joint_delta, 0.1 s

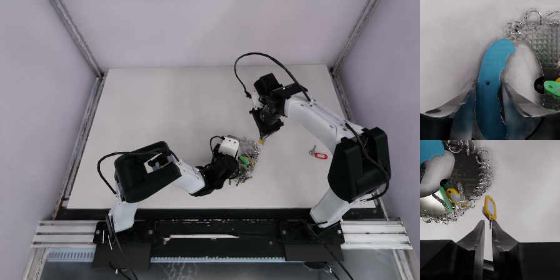R joints 23 98 78 -55 0 0, 315 -170 130, 26 12 -96, 41 -91 0, 3. L joints -64 118 47 38 -43 -17, 291 -36 20, 88 -26 -39, -32 -94 -10, 28. Camera -115 -1 853, 49 3 -87, 0 -100 -3

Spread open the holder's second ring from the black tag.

R506508513475502505497 L498518523501518465485
